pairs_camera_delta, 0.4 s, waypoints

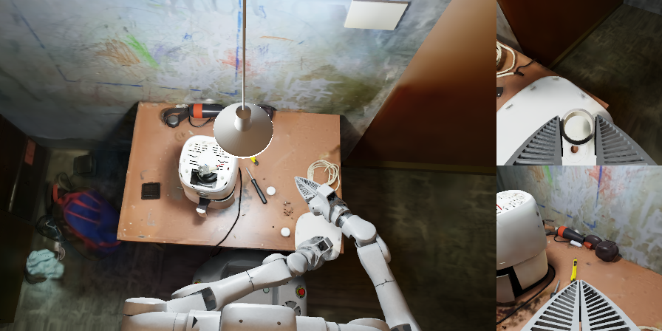R 182 55 1446, -53 -49 69, 80 -57 21, 0. L 295 306 1519, 50 -5 86, 55 79 -27, 44. Camera 1616, 2 -33 -94

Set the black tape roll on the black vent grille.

R: rotation rx=+0.0 ry=+0.0 rz=-0.1 | L: position x=-169 y=-13 z=+0 rotation rx=+0.1 ry=-3.9 rz=-9.8 grip=-5
